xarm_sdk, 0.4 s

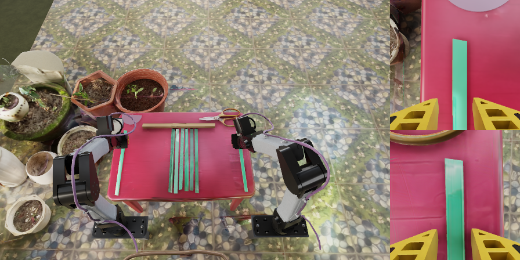R 368 -191 13, 44 1 -90, 3 -100 0, 24. L 368 355 37, 48 3 -88, 3 -100 -2, 26. Camera -92 9 995, 47 1 -88, -1 -100 -1
right.set_servo_cartesian([368.0, -190.7, 13.0, -180.0, -26.0, 1.6])
right.set_gripper_position(224)
left.set_servo_cartesian([368.0, 355.2, 36.9, -178.8, -28.7, 1.0])
left.set_gripper_position(237)

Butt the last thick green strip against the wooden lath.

right.set_servo_cartesian([364.3, -191.3, 10.1, -180.1, -24.9, 1.7])
right.set_gripper_position(226)
left.set_servo_cartesian([363.4, 351.3, 29.8, -180.0, -27.8, 0.6])
left.set_gripper_position(232)
